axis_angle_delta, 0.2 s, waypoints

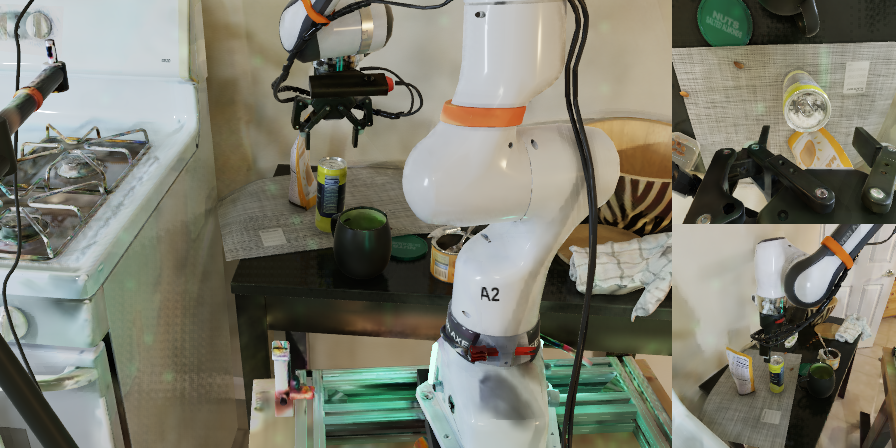R 544 193 174, 6 4 -100, -14 99 3, 88. Camera -788 235 760, 87 -3 -49, -4 -100 0

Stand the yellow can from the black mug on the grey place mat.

position: -1.7 -0.4 3.7; rotation: 0.14 0.94 0.31 2.0; gripper: 8.8
